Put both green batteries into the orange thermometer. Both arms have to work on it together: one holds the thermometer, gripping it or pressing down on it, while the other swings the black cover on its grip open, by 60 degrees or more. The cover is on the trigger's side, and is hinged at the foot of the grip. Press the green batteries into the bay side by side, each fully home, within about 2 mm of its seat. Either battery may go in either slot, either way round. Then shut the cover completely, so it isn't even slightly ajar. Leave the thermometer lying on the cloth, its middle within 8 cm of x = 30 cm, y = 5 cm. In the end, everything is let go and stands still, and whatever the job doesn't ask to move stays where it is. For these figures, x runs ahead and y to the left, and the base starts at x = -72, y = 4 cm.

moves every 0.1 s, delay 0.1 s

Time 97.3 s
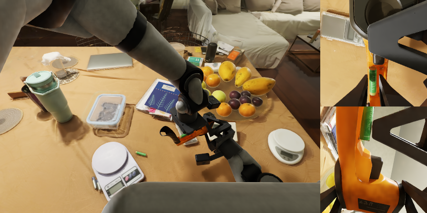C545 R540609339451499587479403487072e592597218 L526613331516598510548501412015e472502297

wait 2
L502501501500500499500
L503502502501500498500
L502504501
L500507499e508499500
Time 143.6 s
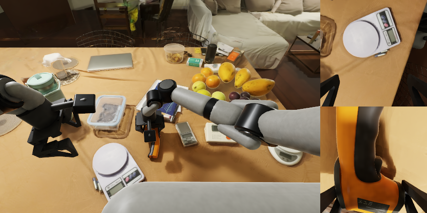C545 R489645355504600504401505491072e554568305 L446589307525596507526501403089e423503223

R501504501
R501506501
R501506501
R502505501
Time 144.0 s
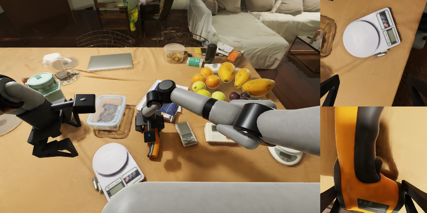C545 R489646356504600505401505491072e553568305 L446589307525596507526500403089e423503223

R502504500
R503504499
R503504499
R503504499
R503504499
R503504499
R503503499
R503503499
R502503499
R501503499
R502503499499500499518
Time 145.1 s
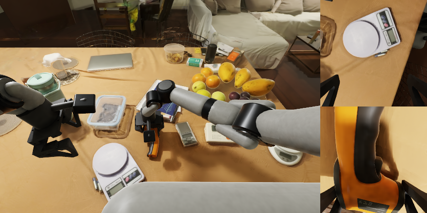C545 R489646356504600505400505491072e553568305 L446589307525596507526500403089e423503223

R502503499499500499518
R502502498500500499517
R499498500
R499497501
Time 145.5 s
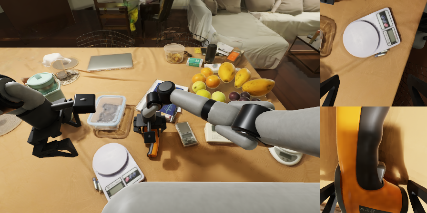C545 R489647355505600504400505492088e553569305 L446589307525596507526500403089e423503223

R500497501
R500498501
R499484500
R498470499
R501460499
